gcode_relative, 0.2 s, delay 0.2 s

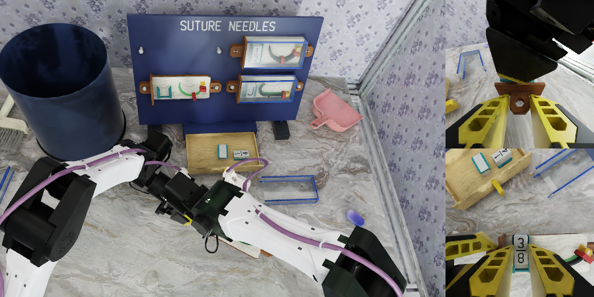R 278 -90 78, 38 -23 -90, -51 -86 1, 19. L 291 -40 56, -45 -83 -32, -88 48 0, 28. Camera -1 2 841, 51 -11 -85, -4 -99 11

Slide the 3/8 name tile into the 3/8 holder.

T1 G91 G1 X2.0 Y-1.2 Z-0.2 A-0.1 B0.6 C0.6 S5.4
T2 G91 G1 X0.0 Y0.0 Z0.0 A0.0 B0.0 C0.0 S14.1
